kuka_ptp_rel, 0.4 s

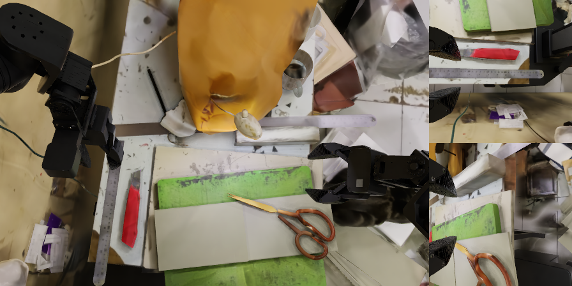R joints -73 -70 106 -95 146 0 -40, 400 -246 98, 7 60 -80, -100 6 -4, 61. L joints 86 155 50 -59 0 -62 -55, 389 183 124, -36 1 -93, 3 100 0, 42. Camera 245 -57 1001, 23 1 -97, 6 -100 0

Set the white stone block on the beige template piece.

R: PTP_REL {A1 -2.83, A2 8.30, A3 -0.84, A4 5.50, A5 1.92, A6 -4.92, A7 -3.04}
R: GRIP(61.9)
L: GRIP(42.2)
